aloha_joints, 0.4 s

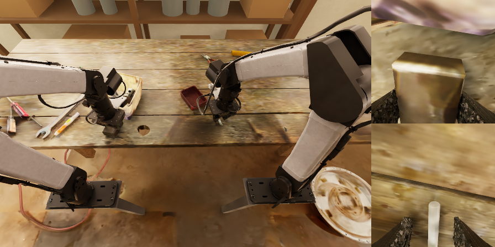R joints 29 106 65 -48 0 16, 279 -154 16, 1 0 -100, 22 -98 0, 38. L joints -15 90 47 -46 -9 -1, 244 270 24, 6 13 -99, -25 -96 -15, 49. Camera -89 0 555, 54 -2 -84, -2 -100 1
[-0.261, 1.564, 0.828, -0.806, -0.151, -0.009, 0.52, 0.507, 1.847, 1.134, -0.840, -0.004, 0.278, 0.41]

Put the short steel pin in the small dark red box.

[-0.251, 1.602, 0.855, -0.825, -0.110, 0.016, 0.06, 0.507, 1.859, 1.140, -0.853, -0.005, 0.287, 0.41]
